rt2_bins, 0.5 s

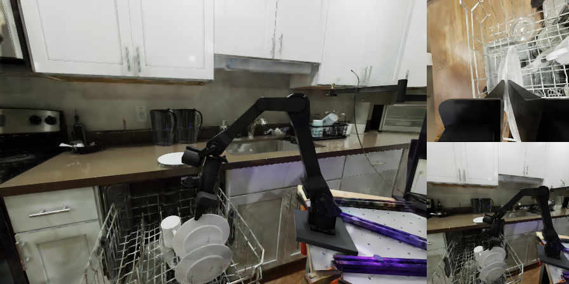R 362 103 -53, 16 41 -90, 53 -81 -27, 3. Camera 137 533 301, 36 -91 -22, -93 -36 0

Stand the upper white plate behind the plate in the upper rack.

0 131 124 105 128 128 128 255
